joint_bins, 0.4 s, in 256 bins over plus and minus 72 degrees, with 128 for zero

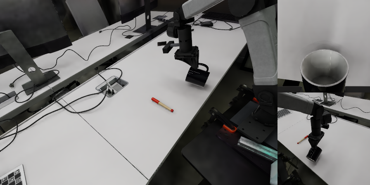R joints -6 123 94 -69 5 -30, 329 -70 120, -15 -7 -99, 41 -91 0, 12. Camera -26 458 527, 66 -34 -67, -57 -81 -14

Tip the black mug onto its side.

128 131 126 131 128 128 0
